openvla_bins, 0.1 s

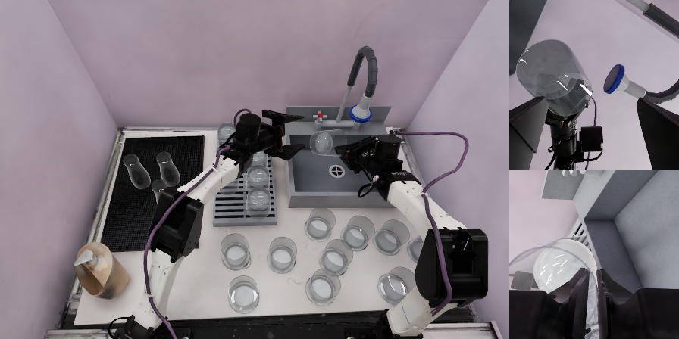R 267 -61 949, -21 -45 87, 43 75 50, 6. L 133 -115 926, 79 -34 51, -10 -89 -45, 85. Camera 934, 1 -57 -82

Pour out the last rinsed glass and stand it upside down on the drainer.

125 124 121 129 118 128 0 128 128 128 128 128 128 254
